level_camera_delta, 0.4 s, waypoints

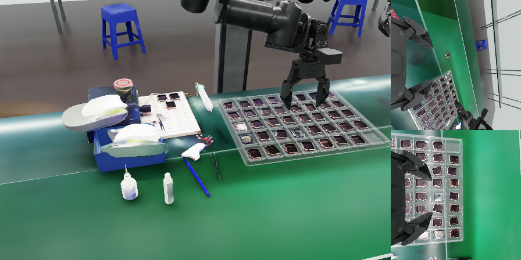R 345 557 850, 3 98 -20, -98 -1 -20, 92. L 724 403 1068, -10 59 -80, -99 2 15, 92. Camera 650, 0 60 80, 100 0 0

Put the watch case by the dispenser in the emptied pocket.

R433426492499500499501
